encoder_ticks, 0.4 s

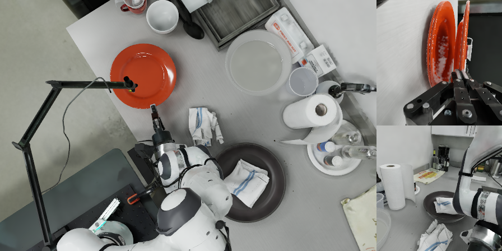R joints -13 59 24 -131 117 126 -108, 380 333 83, 28 91 -31, 9 29 95, 1. Camera 411 138 1473, 3 4 -100, 83 -56 0
1899,2725,2326,559,3378,3476,818,1

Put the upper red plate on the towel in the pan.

1888,2708,2334,539,3356,3447,831,0
